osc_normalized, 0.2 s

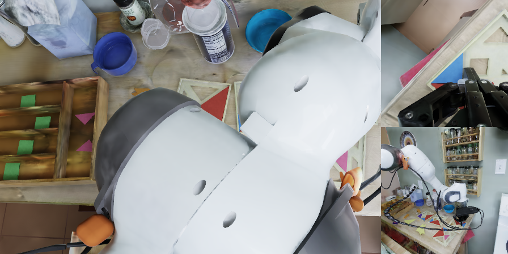R 489 -364 16, 0 0 -100, -70 72 0, 0. Camera 144 -205 856, 28 24 -93, 7 -97 -23

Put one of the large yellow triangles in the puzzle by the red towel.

[-0.024, 0.058, 0.054, 0.000, 0.004, -0.021, 0.09]
